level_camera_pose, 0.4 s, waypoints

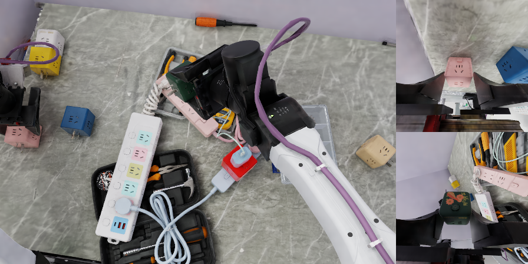R -29 565 284, -50 60 62, 34 80 -50, 58. L -449 743 245, -3 100 1, 100 3 2, 75. Camera 787, 0 95 30, 100 0 0
R493641321450560562534580450058 L388686311497600501600503502075

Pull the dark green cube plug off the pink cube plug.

R493641321450560562534580450044 L390672311497600505600503501076
